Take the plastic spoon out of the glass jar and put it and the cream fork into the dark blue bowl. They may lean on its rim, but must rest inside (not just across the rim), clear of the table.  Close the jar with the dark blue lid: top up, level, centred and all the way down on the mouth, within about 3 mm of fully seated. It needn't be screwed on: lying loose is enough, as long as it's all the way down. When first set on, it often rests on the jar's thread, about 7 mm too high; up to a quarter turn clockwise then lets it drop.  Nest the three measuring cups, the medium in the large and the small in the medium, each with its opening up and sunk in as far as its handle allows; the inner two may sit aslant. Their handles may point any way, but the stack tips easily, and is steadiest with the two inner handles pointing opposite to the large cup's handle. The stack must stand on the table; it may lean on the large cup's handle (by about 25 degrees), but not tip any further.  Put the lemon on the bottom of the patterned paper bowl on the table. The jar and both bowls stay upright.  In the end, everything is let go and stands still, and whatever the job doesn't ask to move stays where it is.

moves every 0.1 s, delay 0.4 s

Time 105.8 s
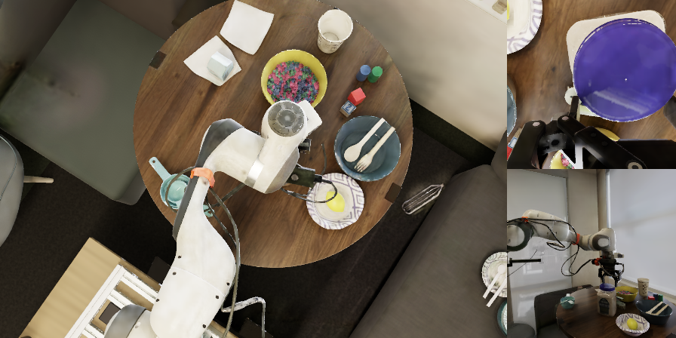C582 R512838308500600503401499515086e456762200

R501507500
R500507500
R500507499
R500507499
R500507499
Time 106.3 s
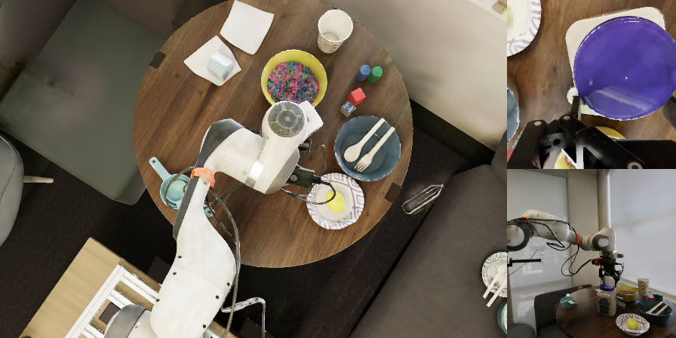C582 R513838309500600504402499519084e456762200

R500507499
R500507499500501500514
R500507499500501500505
R500507499500501500505
R500505499
R500498500
R500494500
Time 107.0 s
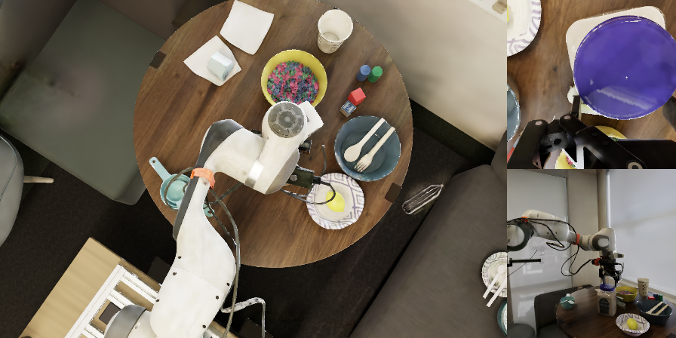C582 R513838309500600504402499519086e456762200

R500493500
R500493499
R500493499
R500495499
R499497499
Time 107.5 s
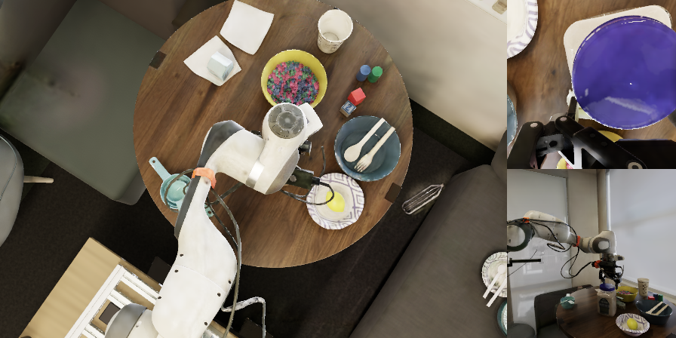C582 R513842309500600504402499520088e456762201

hold
hold
R499501499
R499501499
hold
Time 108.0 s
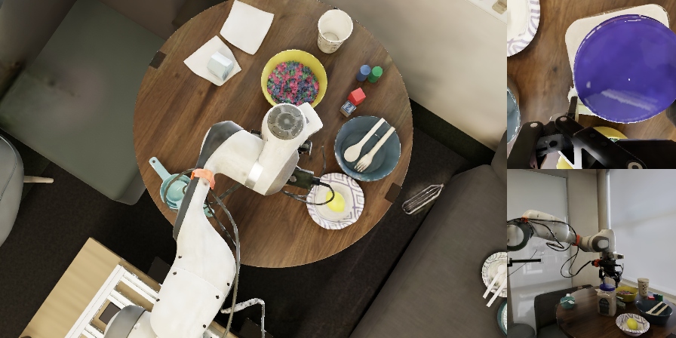C582 R513840309501600505402500520088e456762200

hold
hold
hold
hold
hold
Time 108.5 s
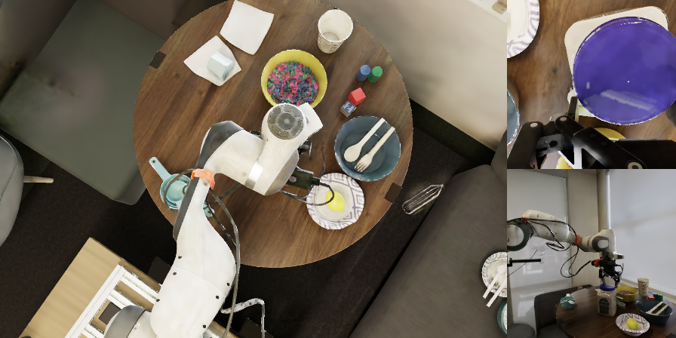C582 R513840308500600504402499520088e456762200

hold
hold
hold
hold
hold
hold
